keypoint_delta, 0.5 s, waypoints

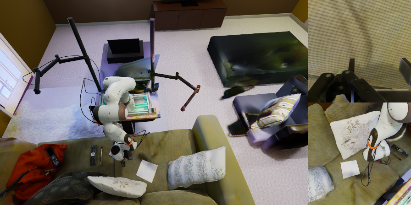R -289 1567 446, 2 100 4, 36 3 -93, 66. Camera 1648, 0 81 58, 100 0 0

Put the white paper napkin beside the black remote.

R588504482461502465528499526
